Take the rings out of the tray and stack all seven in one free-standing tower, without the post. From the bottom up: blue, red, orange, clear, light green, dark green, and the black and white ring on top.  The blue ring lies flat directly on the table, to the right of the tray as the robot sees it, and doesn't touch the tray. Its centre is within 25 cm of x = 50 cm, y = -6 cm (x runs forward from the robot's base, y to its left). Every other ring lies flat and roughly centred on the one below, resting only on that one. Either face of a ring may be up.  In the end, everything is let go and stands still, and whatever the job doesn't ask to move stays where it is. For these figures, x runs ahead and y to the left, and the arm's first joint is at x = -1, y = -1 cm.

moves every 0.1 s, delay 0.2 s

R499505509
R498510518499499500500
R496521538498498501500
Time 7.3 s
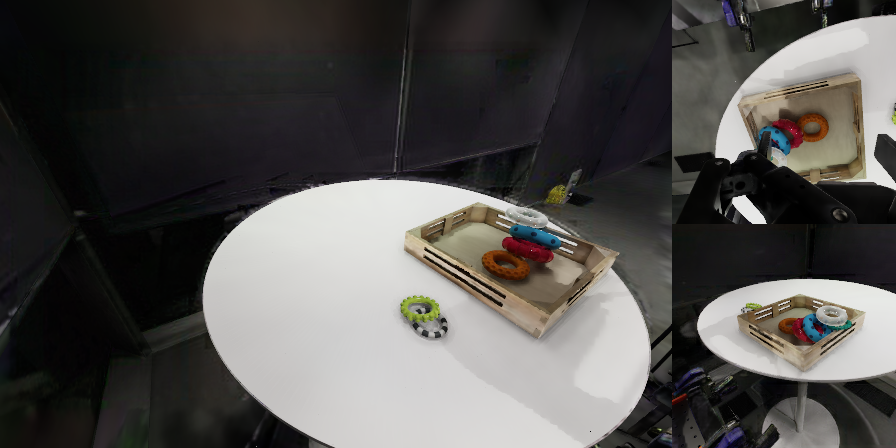C529 R608518319499599514405503469088e677462210

R496530557497497502500
R496538571495496502460
R497543579494496501460
R495545582493495501461
R493544584492494501471
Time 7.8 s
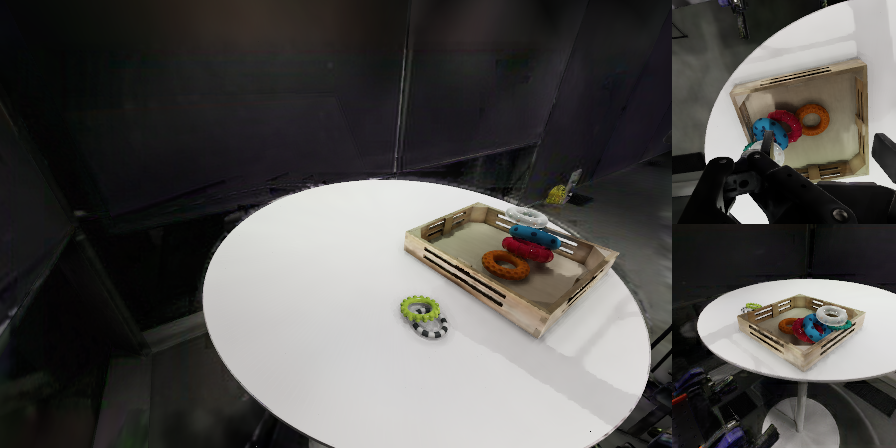C529 R606527332495599512406499467079e672455221

R492544584492494502481
R491545584492494502492
R489547582493494503500
R486550580493494504500
R486549570494495504500
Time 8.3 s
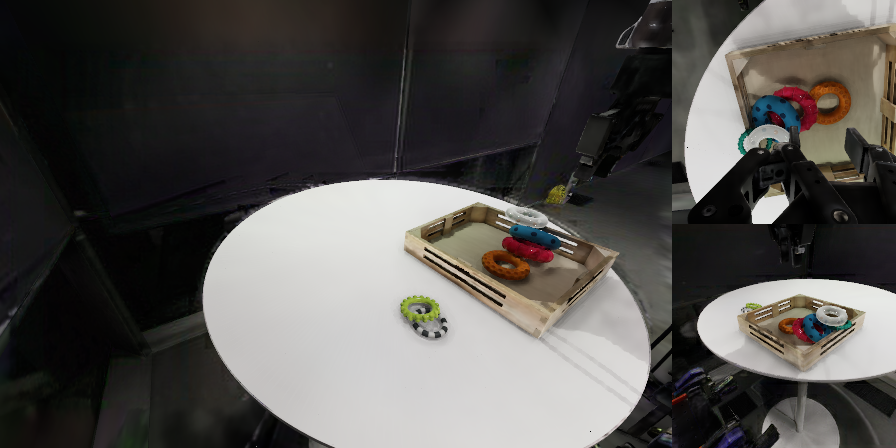C529 R605543355493600504408494462044e661445248

R487548561495496503500
R489539545497497502500
R490530532499498502500
R492515521
R495504514
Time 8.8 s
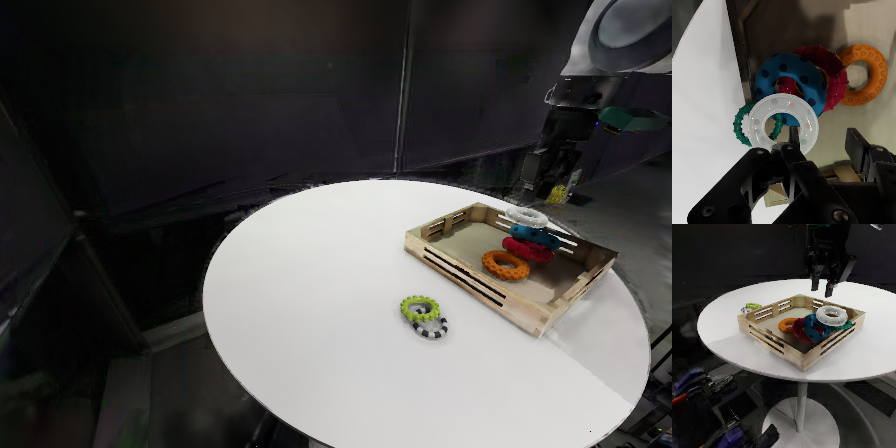C529 R602564377491599495410490458045e648447277

R496496510501500503500
R497493508501500503500
R497493507501500503500
R498494506
R499496505
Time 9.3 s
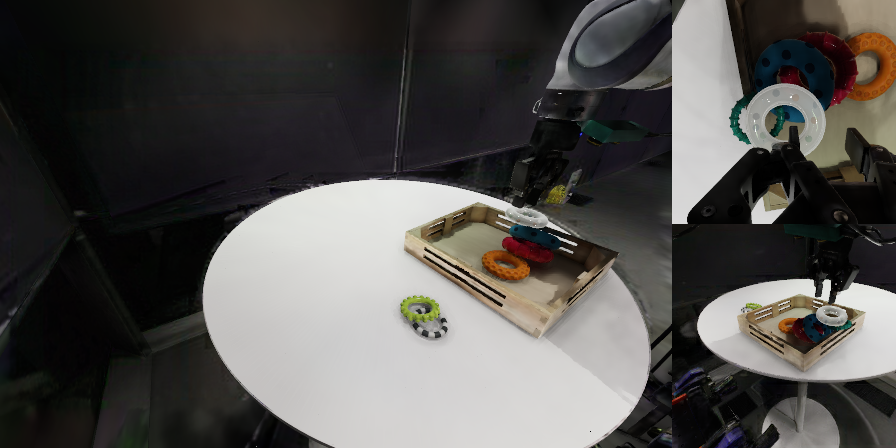C529 R601568380491599494410489457045e645449282

R500498503
R501499502
hold
hold
hold
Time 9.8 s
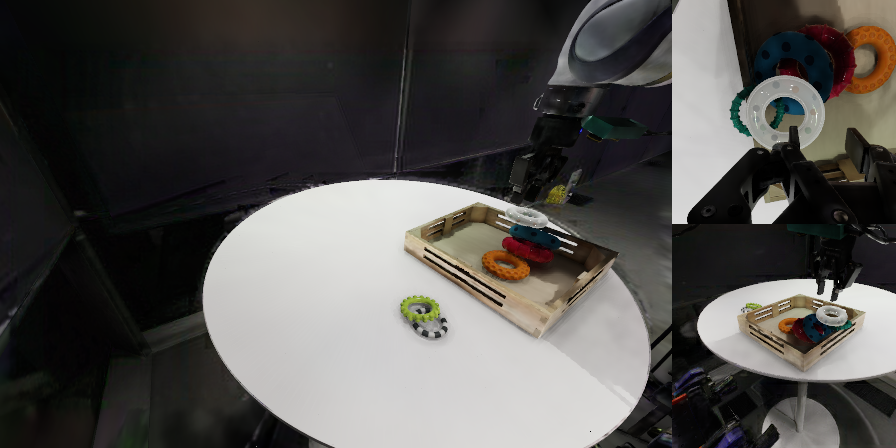C529 R600566382488599495411487457045e646449283

hold
R499509499
R498516498
R498521498
R498523497
R498522495
R498518495
R498515494
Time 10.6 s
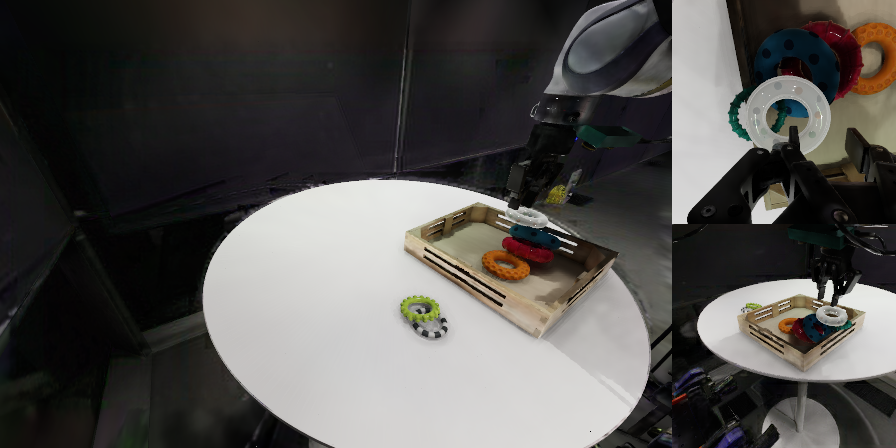C529 R600571382488599495410487457045e645450285

R497513494
R497512494
R497511494
R497509494
R497506494
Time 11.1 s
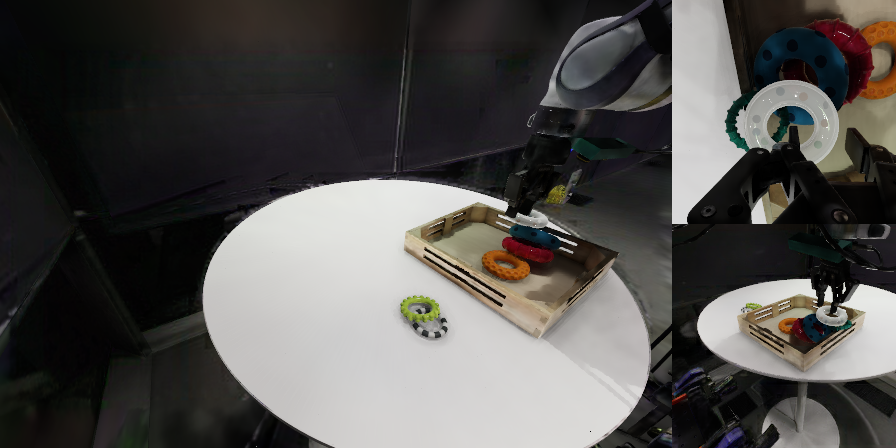C529 R600575382489599495410487457045e643451287

R497504494
R497503494
R497503494
R497503494
R498503494
R499501495
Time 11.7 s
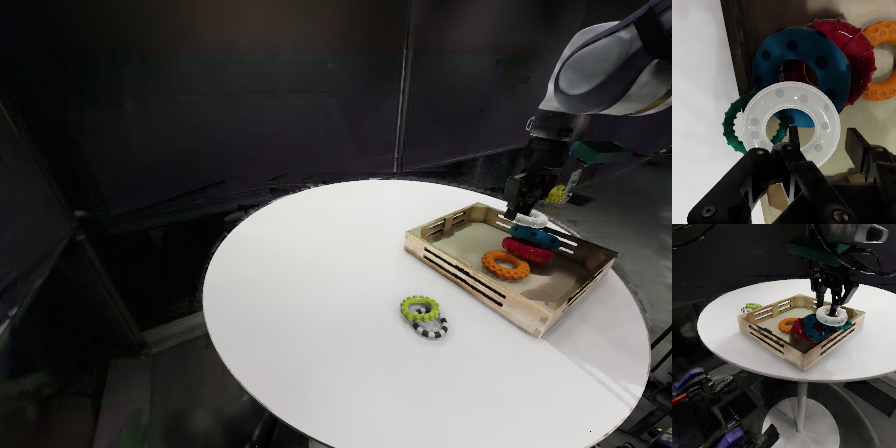C529 R600577382489599495410487457045e643451288

R500500497
R500498498
R500497499
R500497499
R500497499
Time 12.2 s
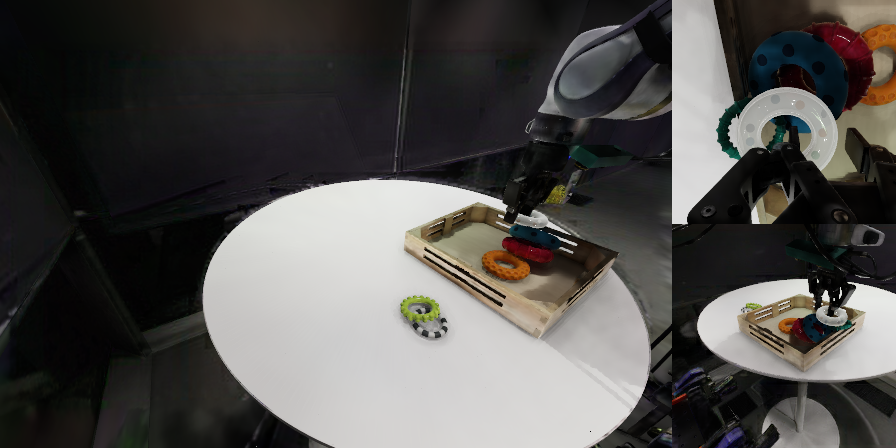C529 R599578381489599495411487457045e643451287

R500498499
R501499499
hold
hold
hold
hold
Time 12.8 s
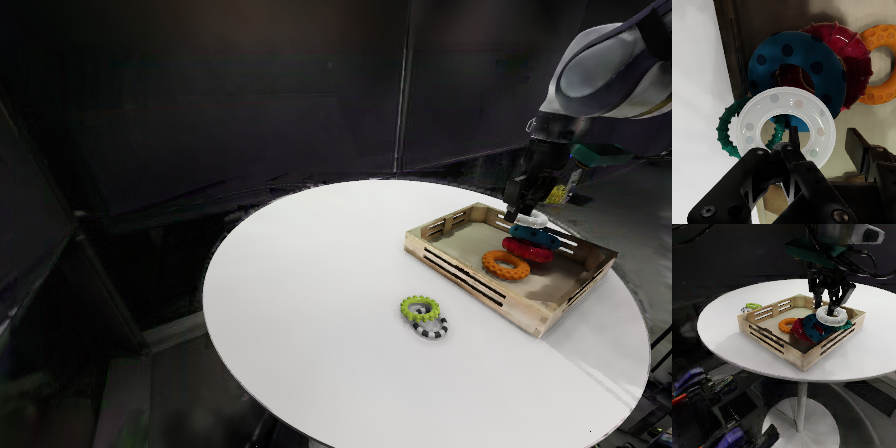C529 R599577381488599495411487457045e643451287

hold
R500500500499500500460
R500500500499500500460
R500500500500500500460
R501500500500500500470
R501500500500500500477
R501500500500500500477
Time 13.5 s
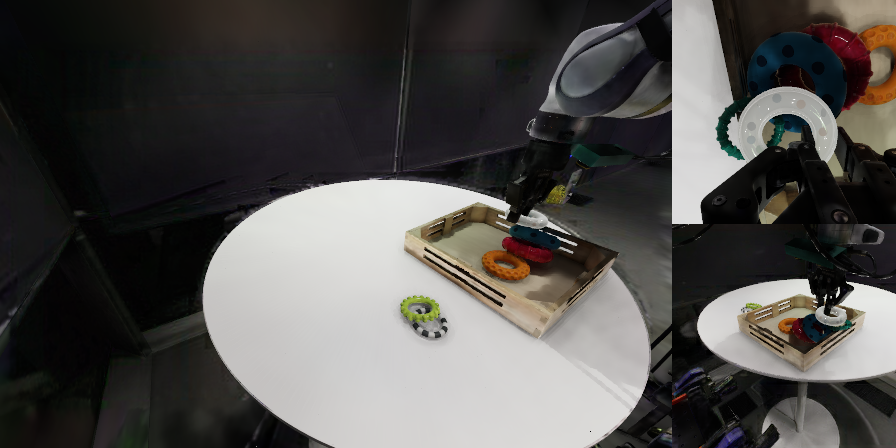C529 R599577381488599495411487457023e643451287

R501500500500500500477
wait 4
R499491500
R497482499
R489465502500500499490
R482450505500500498490
R465456518501500495490
R452469530501500492490
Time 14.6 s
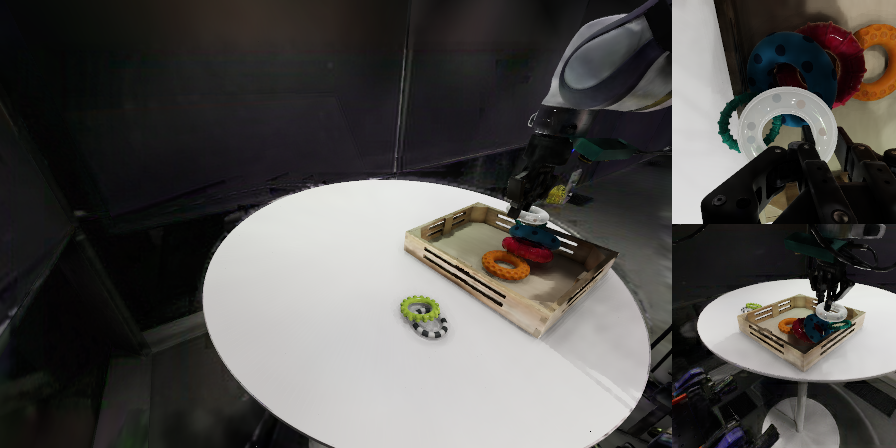C529 R598573381487599496411487457023e644450286

R454512531502500490490
R461551531501501489490
R476579526501501489490
R485588525502501491490
R491575521502501493490
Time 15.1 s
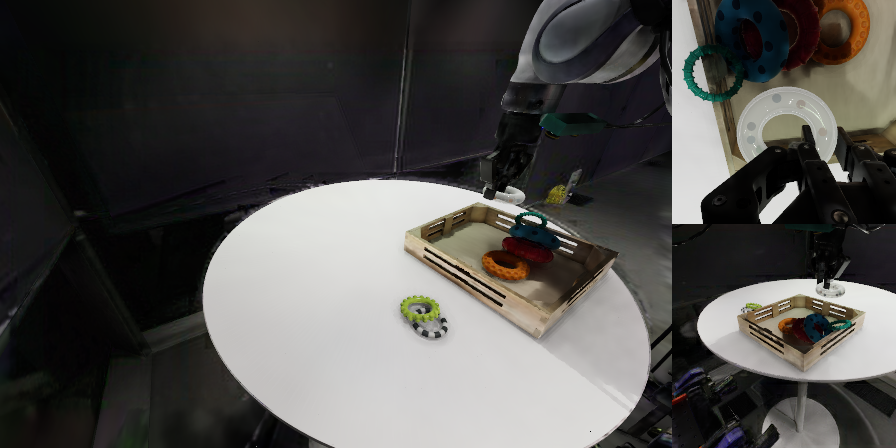C529 R584567385493600498411493456023e639452288

R493557518502501495490
R494535516503501496490
R494520515503500497490
R494511513503500498490
R495509512502500498490
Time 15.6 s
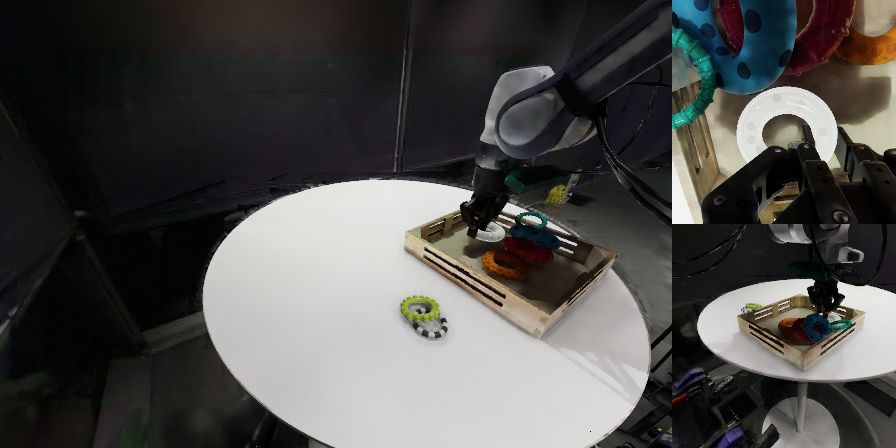C529 R583591388499600497410498456023e631461300

R495508512502500498490
R495508511502500498490
R495507511502500498490
R496507511502500498490
R496507511502500498490
R496507511
R496507509
R496505506
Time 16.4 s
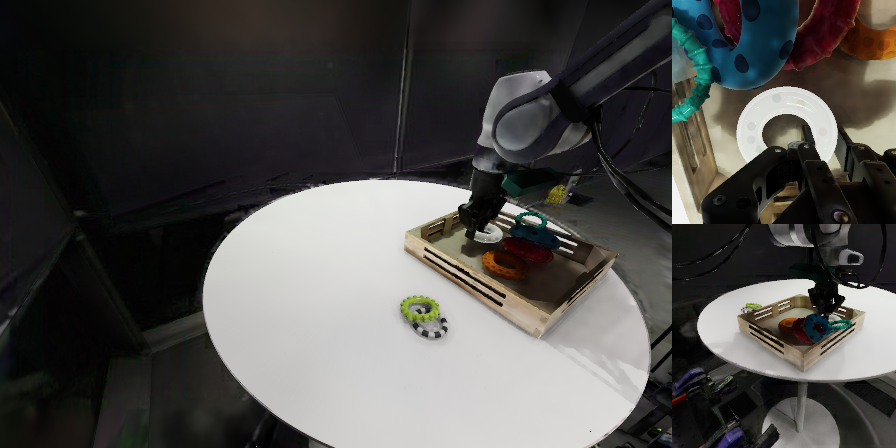C529 R583592389499600498410498456023e630462301

R497503503
R498500501
hold
hold
R501499498
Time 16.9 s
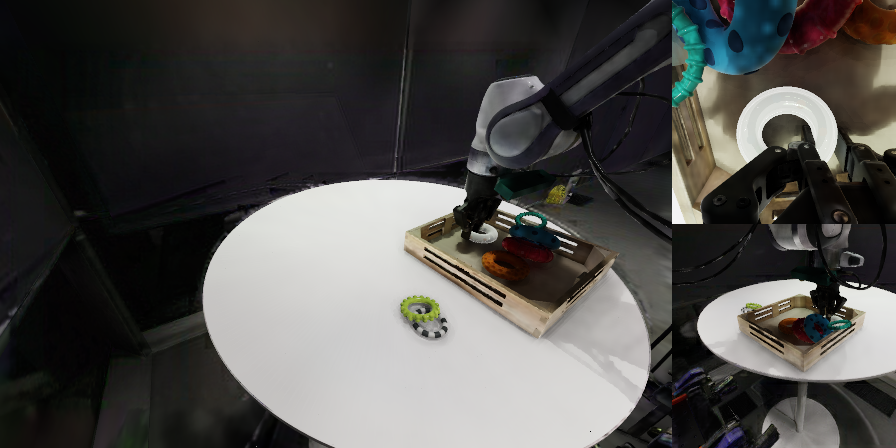C529 R581594392501600500410500456023e629464303

R501499498
R501499498
R501499498
R501499498
R501499498
R501499498
R501499498500500500522
R502499499500500500522
R502499499500500500522
R502499499500500500513
R502499499
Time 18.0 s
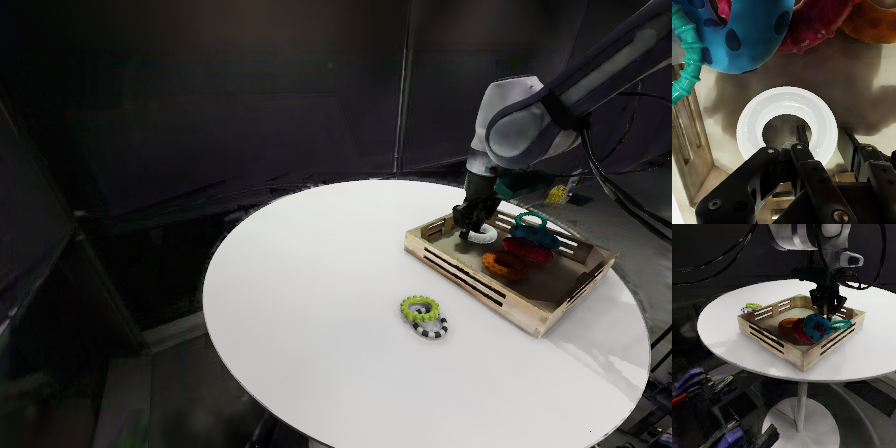C529 R581594392501600500410500456037e629464303

R502499499
R502499499
R501499498
R501499498
R501499498
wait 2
R500488499
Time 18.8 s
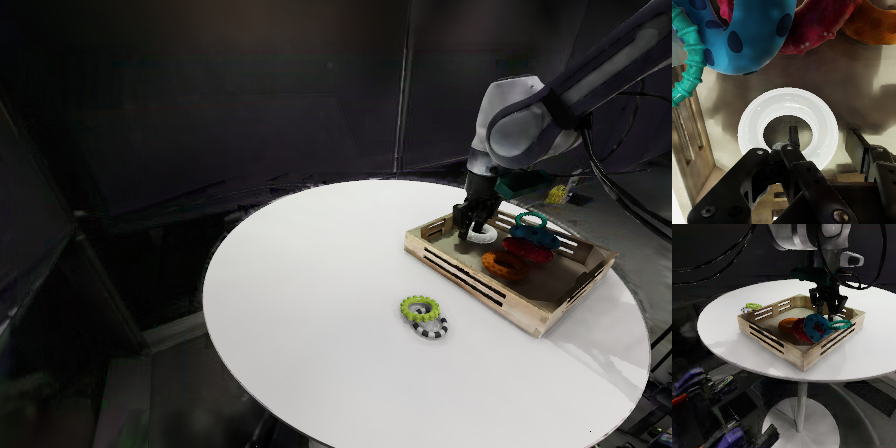C529 R581594391501600500410500456045e629464303

R500476500500501500500
R511462497504512497500
R523452493506522493500
R535455489508530490540
R540461485509534489540
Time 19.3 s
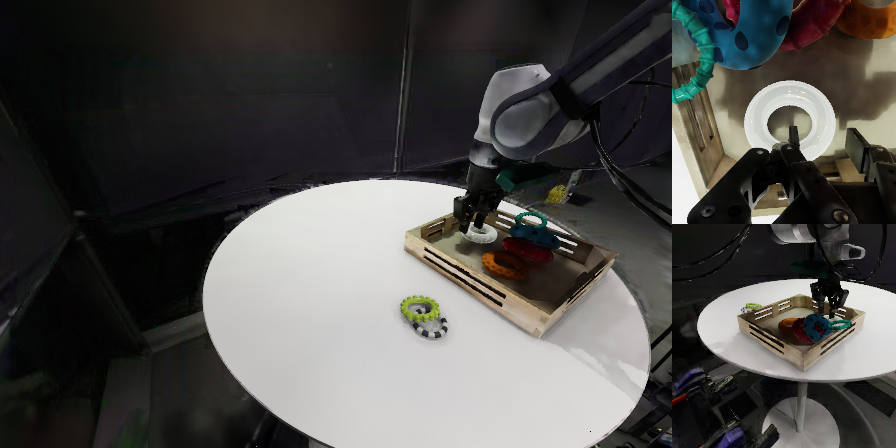C529 R582588392501600503408502462045e631461300

R543472483510535489536
R545480483510536489526
R549489485510536490516
R552495487510535490507
R543504491507526492500
